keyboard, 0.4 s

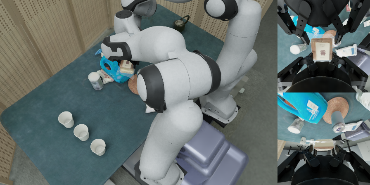R -46 897 763, -12 66 -74, 98 -2 -18, 84. L -54 905 712, 0 100 0, 98 0 -21, 66. Camera 1121, 1 86 52, 100 -1 0

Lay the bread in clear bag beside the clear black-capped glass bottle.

R> x20 L> x1
